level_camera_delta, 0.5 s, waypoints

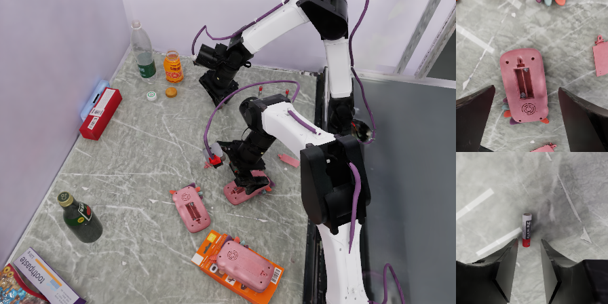R -19 830 805, -29 92 27, 68 0 73, 31. L 40 785 485, -47 86 -20, -40 0 92, 85. Camera 850, 1 81 59, 100 -1 0

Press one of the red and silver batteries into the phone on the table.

R490501506502503502501 L524474526500574545501
